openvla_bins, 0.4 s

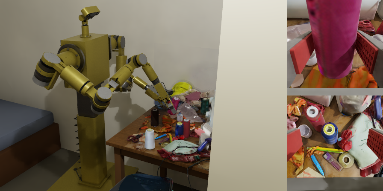R 170 82 1753, 52 78 34, 9 35 -93, 83. L 192 71 2022, 81 58 -8, -32 32 -89, 53. Camera 884, 0 -94 -34

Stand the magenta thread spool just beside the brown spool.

128 128 128 128 128 128 255 111 128 136 124 134 116 141
